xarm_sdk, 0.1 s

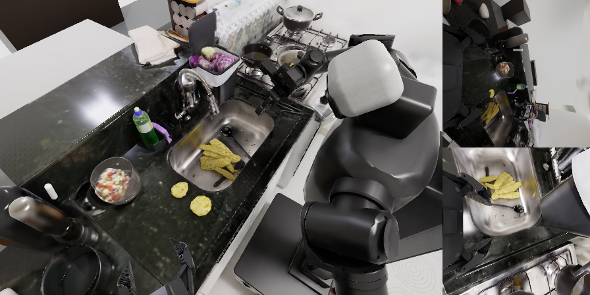R 385 -282 63, 33 -9 -94, -27 -96 0, 92. L 327 453 267, 86 -38 -35, -43 -90 -7, 92. Camera 125 451 822, 33 -48 -81, -83 -56 -1
right.set_servo_cartesian([385.0, -282.4, 62.5, 179.9, -20.1, -15.6])
right.set_gripper_position(845)
left.set_servo_cartesian([327.1, 452.8, 266.6, -169.0, -69.1, -35.8])
left.set_gripper_position(850)

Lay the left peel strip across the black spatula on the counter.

right.set_servo_cartesian([385.2, -282.4, 62.7, 179.9, -20.1, -15.5])
right.set_gripper_position(850)
left.set_servo_cartesian([364.7, 438.0, 273.0, -170.3, -64.7, -36.6])
